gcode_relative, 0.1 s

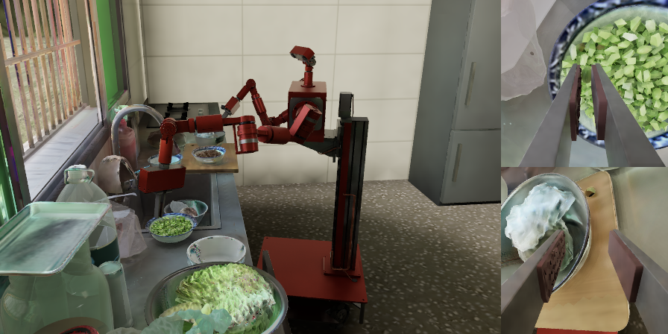R 565 -344 143, 57 37 -73, 10 -92 -39, 35. L 533 768 104, 14 12 -98, -53 -83 -18, 8. Base. Head 31 46. Camera 8 2093 784, 14 -93 -34, -99 -15 0

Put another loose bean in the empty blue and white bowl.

T1 G91 G1 X0.0 Y0.0 Z0.0 A0.0 B0.0 C0.0 S34.2
T2 G91 G1 X-0.7 Y-9.0 Z1.7 A-0.1 B0.1 C1.3 S6.1
